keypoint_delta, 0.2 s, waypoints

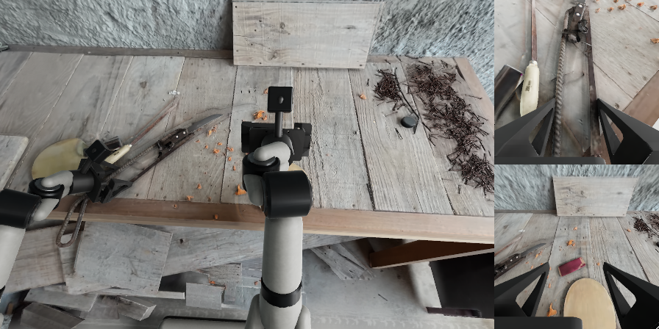R 51 436 335, 4 50 87, 100 0 -5, 89. L -363 610 302, 48 74 47, 71 -1 -71, 68. Base. Camera 624, -2 88 48, 100 2 0

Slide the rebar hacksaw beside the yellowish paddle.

R500500500505500500496500500 L480500490492500502519500486 B500500500
